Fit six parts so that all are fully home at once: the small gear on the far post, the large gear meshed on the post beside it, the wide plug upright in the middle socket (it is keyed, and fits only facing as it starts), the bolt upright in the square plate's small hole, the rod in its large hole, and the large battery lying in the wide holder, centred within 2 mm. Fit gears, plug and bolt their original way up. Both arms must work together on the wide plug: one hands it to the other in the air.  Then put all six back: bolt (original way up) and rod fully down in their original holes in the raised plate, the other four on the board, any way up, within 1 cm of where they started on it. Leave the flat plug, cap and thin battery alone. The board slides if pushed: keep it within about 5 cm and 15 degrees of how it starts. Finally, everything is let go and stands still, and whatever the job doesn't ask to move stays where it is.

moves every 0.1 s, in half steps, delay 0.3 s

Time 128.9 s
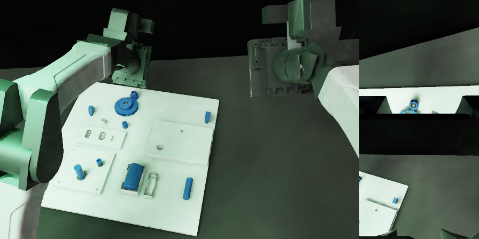C552 R548629370489570571599502514070 L476663407515575565598500478031

L495514503503504497500
L495512505
L494502509
L492506508
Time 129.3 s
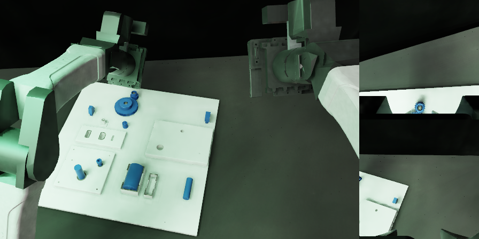C552 R548629370489570571599502514070 L473666408517574565597500476031

L491512504
L491518502
L491516502
L493510504
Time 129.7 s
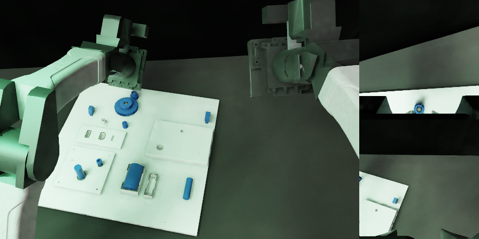C552 R548629370489570571599502514070 L474667408518573566597499475031

L493508504
L493508503
L491508502
L492508500
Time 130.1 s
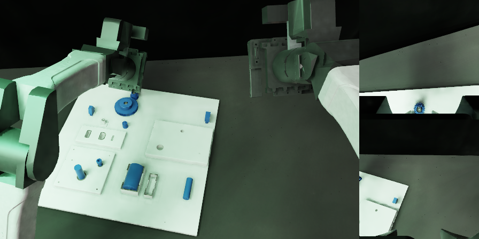C552 R548629370489570571599502514070 L474668408518573566597499475031

L492510500
L494508499
L499506498
hold
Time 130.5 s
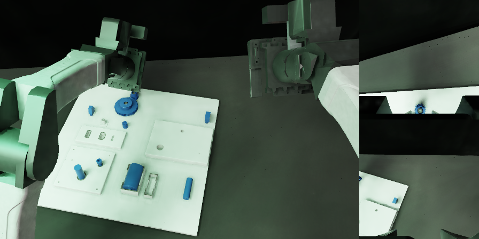C552 R548629370489570571599502514070 L473668409518572567597499475031

hold
hold
hold
L501504502
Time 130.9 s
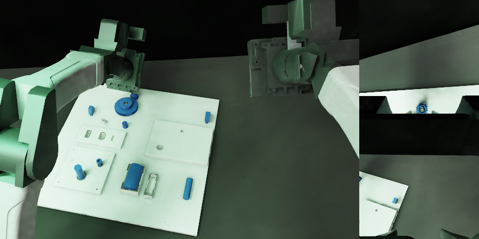C552 R548629370489570571599502514070 L472670409518573566597498475031

L503508503
L505514505501502502500
L505518505
L505518505
L505514505
L507512506
L507512506
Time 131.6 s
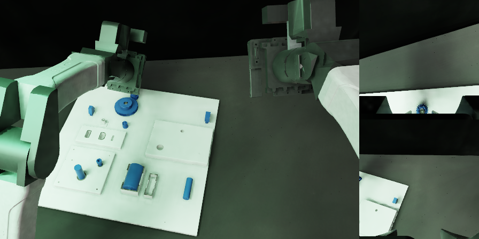C552 R548629370489570571599502514070 L473672409518573566597499474031

L507508506
L505504503
L506500501
L506498501
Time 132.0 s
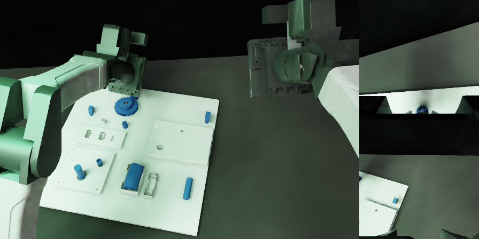C552 R548629370489570571599502514070 L473674410518573566597499474031

L506498501
L506498501
L504498501
hold
L500498502500500500468
L501498502500500500468
L500498502500500500482
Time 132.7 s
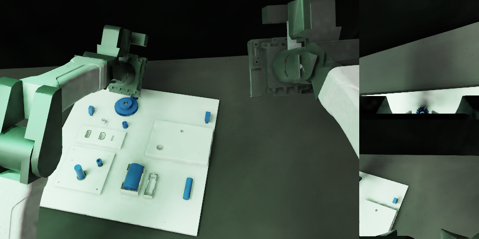C552 R548629370489570571599502514070 L473674410518573566597499474031

L500498502500500500488
L500500502500500500488
L500498502500500500488
L500492500
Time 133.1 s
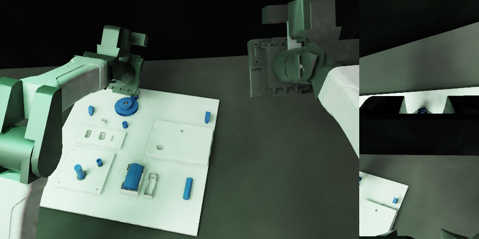C552 R548629370489570571599502514070 L473674410518573566597499474012

L500484502
L500468500
L500450500
L500434500
L499422498
L499414498
L499408496
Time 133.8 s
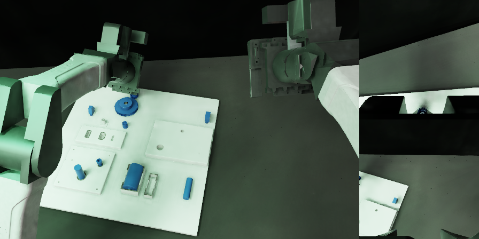C552 R548629370489570571599502514070 L473672410518573566597499474012

L511414480502502500490
L522418466500506500490
L544436444500512500490
L564436435502516499490
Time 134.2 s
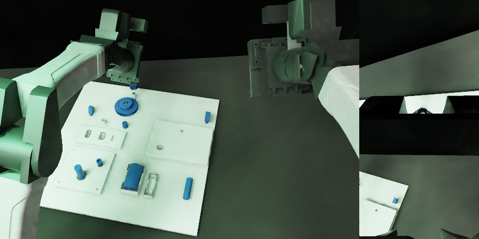C552 R548629370489570571599502514070 L473665412518573566597499474012

L568436436507516497490
L566456435507516497490
L561476440507516497490
L548482452507512496490
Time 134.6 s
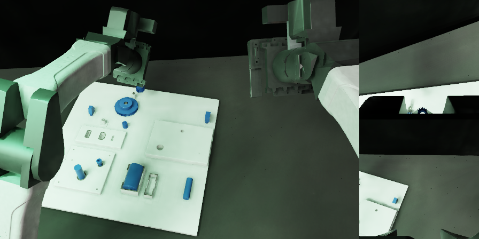C552 R548629370489570571599502514070 L480663406521575563595499469012

L538490470509508496490
L528488486513506495490
L519480496516502493490
L514478501516502491490
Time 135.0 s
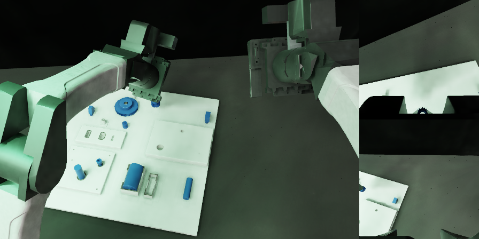C552 R548629370489570571599502514070 L489667396526578558592499460012

L511474507516500491490
L508472508514500493490
L508470508514500493490
L509472506512500494490
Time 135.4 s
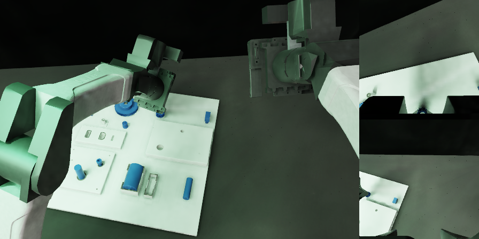C552 R548629370489570571599502514070 L491673393527577557591499458012

L506476501510500494490
L504480499507500496490
L504484499507500496490
L504486499507500496490
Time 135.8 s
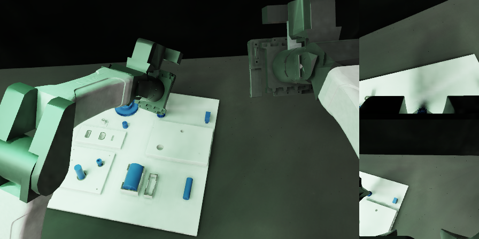C552 R548629370489570571599502514070 L492674395528575560591499458012

L504486499507500497490
L503484497
L503484495
L503484495
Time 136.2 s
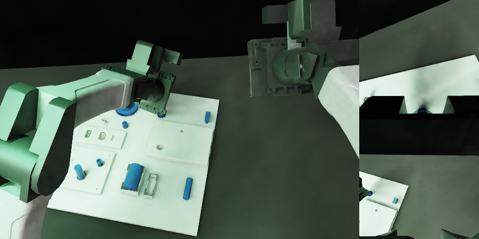C552 R548629370489570571599502514070 L492674395528574561591499458012

L503484495
L503484495
L502484492
L502484492
L501486494
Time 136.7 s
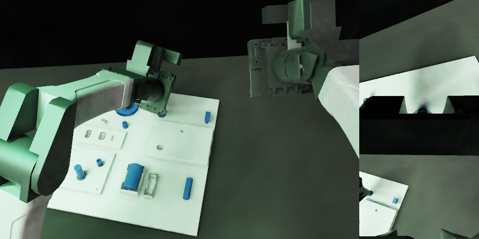C552 R548629370489570571599502514070 L492674395529574561591499458012

L501486496
L498486500
L496486501
L496490501
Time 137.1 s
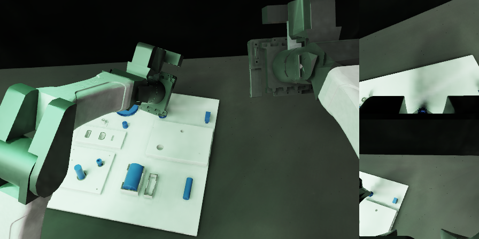C552 R548629370489570571599502514070 L493674394529573561591499458012

L496498501
L496502499
L496504499
L496502501
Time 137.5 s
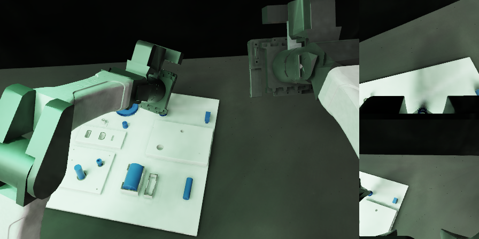C552 R548629370489570571599502514070 L493672394530572562591499458012

hold
hold
hold
hold
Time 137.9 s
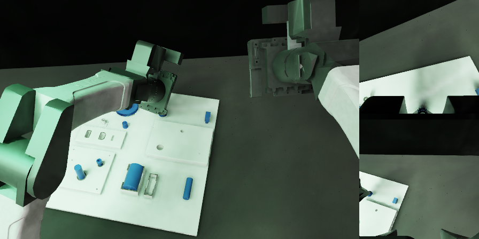C552 R548629370489570571599502514070 L493673394529573562591499458012

L501506502
L501510504
L501514504
L501518504
L501518502
L501518502
L501518504
L501518504
L501518504
L501518502
L500518502
L500516500
L500514500
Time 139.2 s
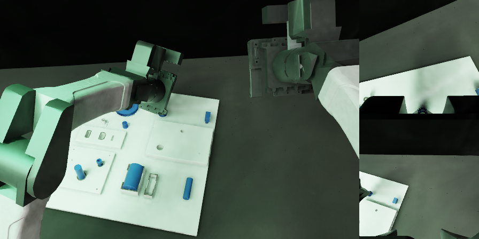C552 R548629370489570571599502514070 L493673394530573562591499458012

L500514500
L499514498
L499510498
hold
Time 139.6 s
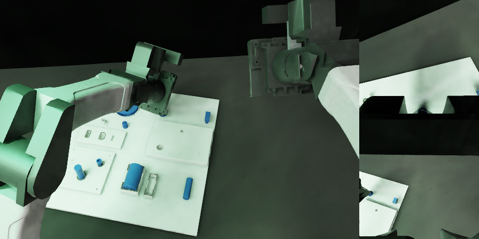C552 R548629370489570571599502514070 L493673395530572563591499458012

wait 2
L500502498498500500520
L500502498498500500520
L500502498498500500518
hold
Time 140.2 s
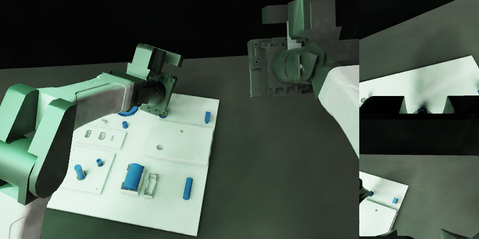C552 R548629370489570571599502514070 L493674395530572562591499458012

hold
hold
L500496498
L500488498
